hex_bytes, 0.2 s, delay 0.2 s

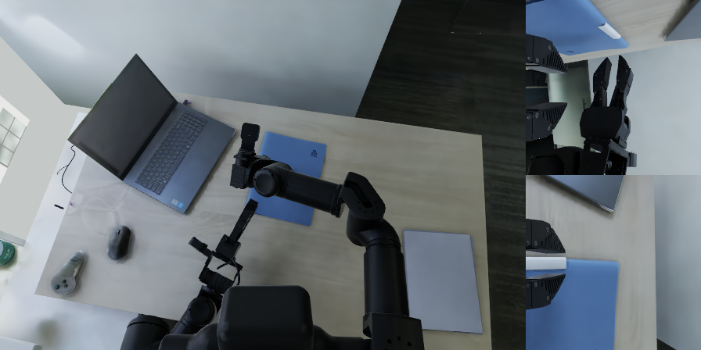R -38 1149 511, 10 85 51, 98 0 -19, 28. L -52 1101 332, 48 -1 88, 7 -100 -6, 39. Camera 1228, -2 93 37, 100 2 0

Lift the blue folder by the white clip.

7838038BF8117FE7FF9B47C67E680283D7E7881A3C
